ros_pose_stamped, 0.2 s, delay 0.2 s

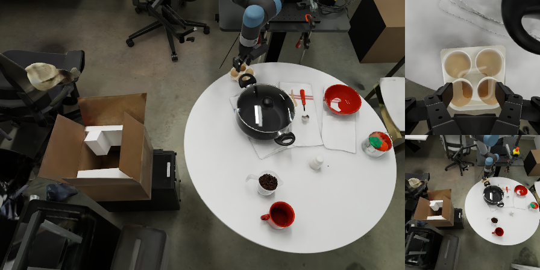R 320 -113 81, 1 -1 -100, 65 -76 1, 57. Camera 1234 -305 1106, -47 0 -88, 0 100 0
pose: {position: {x: 0.3199, y: -0.1134, z: 0.0808}, orientation: {x: 0.938, y: 0.346, z: 0.001, w: 0.006}}
gripper: {position: 0.0568}

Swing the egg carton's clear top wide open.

pose: {position: {x: 0.3147, y: -0.1049, z: 0.0789}, orientation: {x: 0.900, y: 0.437, z: 0.001, w: 0.002}}
gripper: {position: 0.0566}
